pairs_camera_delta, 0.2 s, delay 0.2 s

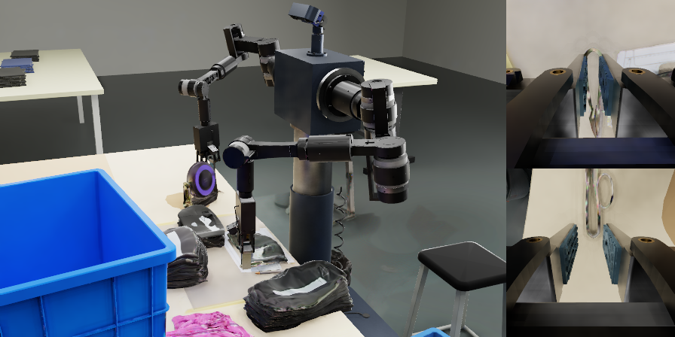R -173 23 2313, 4 93 37, -76 27 -59, 24. L -21 267 1658, 0 94 35, -18 -35 92, 10. Camera 872, 0 -94 -34

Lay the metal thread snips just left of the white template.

R: position x=+0 y=+0 z=+0 grip=+2 | L: position x=+23 y=+23 z=-43 rotation rx=-1.0 ry=-6.6 rz=-2.7 grip=-10
